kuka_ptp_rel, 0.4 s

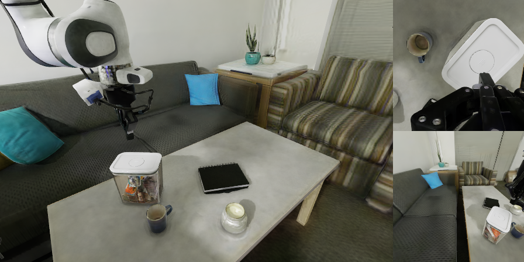R joints 16 41 1 -119 -2 162 29, 539 173 274, -1 1 -100, 19 98 1, 0. Camera 298 -333 572, 64 60 -48, 67 -74 -2

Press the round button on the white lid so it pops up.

PTP_REL {A1 0.90, A2 6.28, A3 -0.16, A4 4.52, A5 0.09, A6 1.78, A7 0.76}
